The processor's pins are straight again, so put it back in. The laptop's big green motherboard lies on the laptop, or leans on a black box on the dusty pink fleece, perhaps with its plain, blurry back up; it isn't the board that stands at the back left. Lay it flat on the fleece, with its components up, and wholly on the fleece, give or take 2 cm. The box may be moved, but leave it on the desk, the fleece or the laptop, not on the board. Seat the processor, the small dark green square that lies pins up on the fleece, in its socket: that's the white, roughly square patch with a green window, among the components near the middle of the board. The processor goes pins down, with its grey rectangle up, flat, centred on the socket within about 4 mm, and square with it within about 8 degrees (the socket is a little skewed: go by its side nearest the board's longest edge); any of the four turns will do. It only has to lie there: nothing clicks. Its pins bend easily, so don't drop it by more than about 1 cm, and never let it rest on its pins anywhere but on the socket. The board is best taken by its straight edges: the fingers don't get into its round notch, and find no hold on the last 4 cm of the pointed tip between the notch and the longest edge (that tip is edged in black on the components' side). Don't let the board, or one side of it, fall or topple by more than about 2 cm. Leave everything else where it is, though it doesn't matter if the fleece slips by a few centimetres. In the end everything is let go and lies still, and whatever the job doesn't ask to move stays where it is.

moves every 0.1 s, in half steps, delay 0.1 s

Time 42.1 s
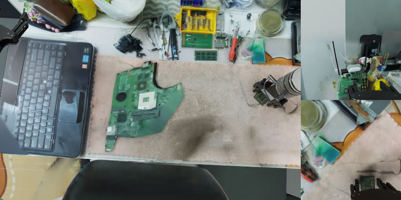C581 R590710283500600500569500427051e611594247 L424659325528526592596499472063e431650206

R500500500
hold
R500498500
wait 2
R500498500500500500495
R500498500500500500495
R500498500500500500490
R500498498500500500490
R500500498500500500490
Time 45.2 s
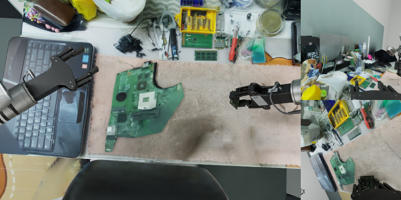C581 R557679276427568500563569464036e619602229 L475661294584514552553496415053e424647202

R420450481517486550500 L602504440503534493500
R420452481519488552500 L606502442507534493500
R422454483519490552500e469582487 L606502442505536491500e498504525
R424456484521492551500 L606502442505536491500e492502534
R424462482523494551500 L603502446507538491500
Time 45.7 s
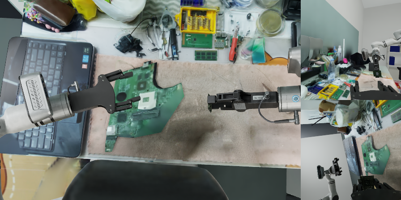C581 R538667272404530500529595486036e613618226 L502662278597507524524497403053e426648208

R428464484521496551500 L605500448506540489500
R446472491515496540500 L584496459505532491500
R461478494511498529500 L560496472503524493500e498498549
R480486499507500515500 L528500487502512498500e487496529
R494496499 L506500499
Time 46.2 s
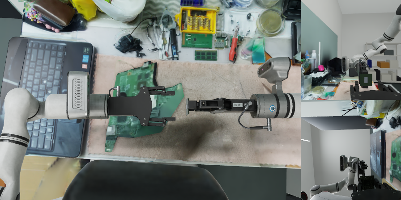C581 R526661270400500499500600500036e603631228 L520662270600500500500500400053e427649219

hold
hold
hold
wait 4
L512498498
L522496498
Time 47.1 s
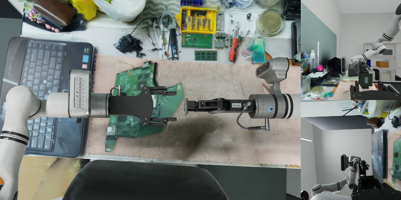C581 R526661270400500500500600500037e603631228 L521661270600500500500500400053e426649220

L524498498
L516498499e485496505
L514500498e479494508
L510502500
L514500500
